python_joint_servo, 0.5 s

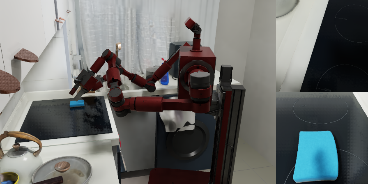R joints -50 83 68 -90 14 61 8, 748 -163 109, 85 26 -45, 30 -95 0, 92. L joints 5 96 -25 -70 -28 118 -87, 651 235 222, 56 40 -73, 58 -81 0, 92. Camera 117 1487 723, 14 -93 -34, -99 -14 0
right.servo_j([-0.878, 1.441, 1.196, -1.567, 0.247, 1.065, 0.143])
right.gripper.move(0.092)
left.servo_j([0.089, 1.680, -0.434, -1.219, -0.496, 2.051, -1.517])
left.gripper.move(0.092)

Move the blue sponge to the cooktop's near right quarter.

finish()
